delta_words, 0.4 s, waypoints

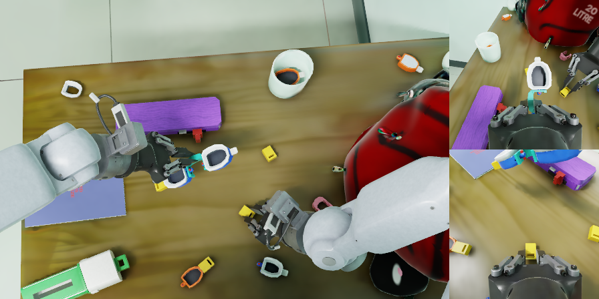R 49 1217 218, -43 85 31, 58 0 81, 20. L -61 1100 306, 62 76 19, 30 -1 -95, 11. Camera 1229, 0 96 28, 100 0 0

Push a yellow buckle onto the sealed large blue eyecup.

R right 3 up 96 away 42 tipnear 2 ccw 22 tipright 11 close 20 L right 0 tipaway 0 close 11
